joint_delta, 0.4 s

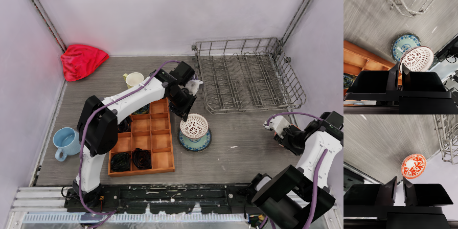R joints -47 63 45 -58 -21 -99, 173 -440 113, 42 8 -90, 76 -58 30, 15. L joints -45 121 104 -52 17 -5, 294 -53 116, 5 -44 -90, -67 -68 30, 4. Camera -114 -8 855, 50 1 -87, -1 -100 -2

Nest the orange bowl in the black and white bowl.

R495517477524489492499 L494509478537488492496
